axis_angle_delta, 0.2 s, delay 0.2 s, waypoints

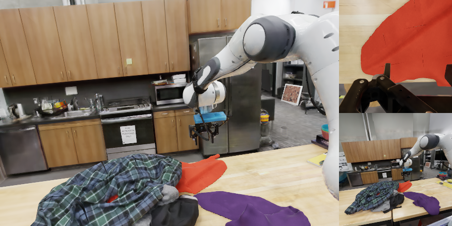R 667 58 167, 0 0 -100, 17 99 0, 79. Camera -207 437 594, 94 -23 -26, -27 -96 -9

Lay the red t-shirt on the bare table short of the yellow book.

position: -0.1 -0.9 -8.5; rotation: 0.09 -0.06 0.99 1.3; gripper: 8.0
